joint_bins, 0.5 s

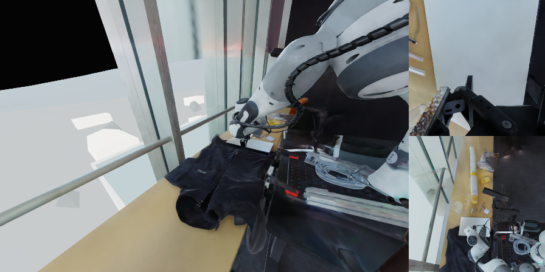R joints 55 66 -56 -119 58 149 -39, 552 -138 57, 2 -41 -91, -5 91 -41, 75. Camera 305 591 467, 60 -68 -42, -77 -63 -8

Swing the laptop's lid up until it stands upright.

132 133 127 131 123 127 137 218
